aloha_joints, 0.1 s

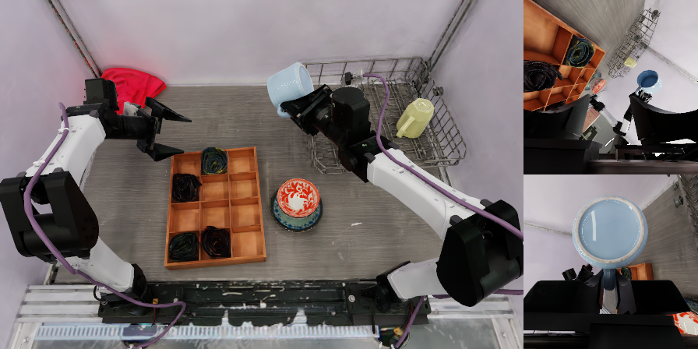R joints 25 83 59 8 -2 63, 402 -70 277, 86 45 -26, 0 -50 -87, 15. L joints 7 97 76 -43 48 -55, 375 207 209, 40 -69 -61, 59 -31 74, 80. Camera -114 -8 855, 50 1 -87, -1 -100 -2
[0.118, 1.688, 1.331, -0.750, 0.830, -0.955, 0.94, 0.435, 1.440, 1.034, 0.136, -0.040, 1.101, 0.18]

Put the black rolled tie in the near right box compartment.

[0.077, 1.679, 1.342, -0.849, 0.684, -0.836, 0.94, 0.361, 1.460, 1.133, -0.068, -0.090, 0.912, 0.00]
